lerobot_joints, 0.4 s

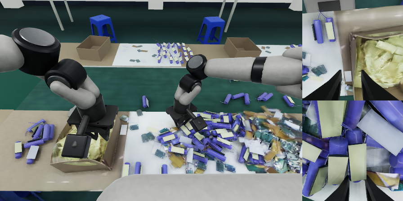R joints -64 26 -75 -81 -55 -67 -52, 417 -64 20, -10 -7 -99, -50 87 -2, 22. L joints -85 80 -87 -126 -30 -55 -61, 280 192 163, -9 1 -100, 8 100 0, 27. Torso joints 598. Base. Camera 64 59 526, 70 -1 -72, -1 -100 0
{"right_j1.pos": -63.6, "right_j2.pos": 25.5, "right_j3.pos": -75.3, "right_j4.pos": -81.2, "right_j5.pos": -54.5, "right_j6.pos": -66.7, "right_j7.pos": -52.2, "right_grip.pos": 24, "left_j1.pos": -85.1, "left_j2.pos": 79.8, "left_j3.pos": -87.2, "left_j4.pos": -125.9, "left_j5.pos": -29.8, "left_j6.pos": -54.5, "left_j7.pos": -60.6, "left_grip.pos": 31, "t1.pos": 598.1, "forward.pos": 0.0, "left.pos": 0.0, "turn_left.pos": 0.0}

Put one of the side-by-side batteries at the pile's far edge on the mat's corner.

{"right_j1.pos": -63.4, "right_j2.pos": 25.6, "right_j3.pos": -75.8, "right_j4.pos": -81.2, "right_j5.pos": -53.9, "right_j6.pos": -66.9, "right_j7.pos": -52.3, "right_grip.pos": 16, "left_j1.pos": -85.1, "left_j2.pos": 79.8, "left_j3.pos": -87.2, "left_j4.pos": -125.9, "left_j5.pos": -29.8, "left_j6.pos": -54.5, "left_j7.pos": -60.6, "left_grip.pos": 31, "t1.pos": 598.1, "forward.pos": 0.0, "left.pos": 0.0, "turn_left.pos": 0.0}
